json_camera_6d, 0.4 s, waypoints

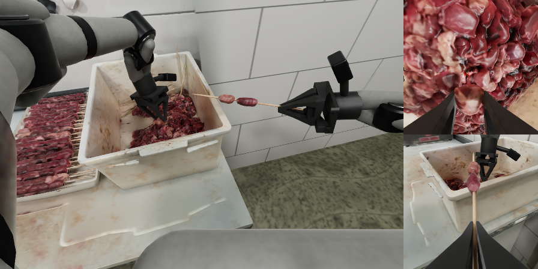R 182 -58 443, -95 1 32, 23 -70 68, 3. L -127 -53 616, 27 78 57, 81 14 -58, 28. Base. Camera 487, -1 -70 -72
{"right": {"position": [0.182, -0.058, 0.443], "rotation": [-0.230, -0.715, -0.660, 0.227, -0.699, 0.678], "gripper": 0.003}, "left": {"position": [-0.127, -0.053, 0.616], "rotation": [0.526, -0.616, 0.586, 0.805, 0.140, -0.576], "gripper": 0.028}, "base": [0.000, 0.000, 0.000]}

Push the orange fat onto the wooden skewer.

{"right": {"position": [0.182, -0.058, 0.443], "rotation": [-0.231, -0.715, -0.659, 0.227, -0.699, 0.678], "gripper": 0.000}, "left": {"position": [-0.114, -0.090, 0.570], "rotation": [0.814, -0.451, 0.365, 0.555, 0.424, -0.716], "gripper": 0.021}, "base": [0.000, 0.000, 0.000]}
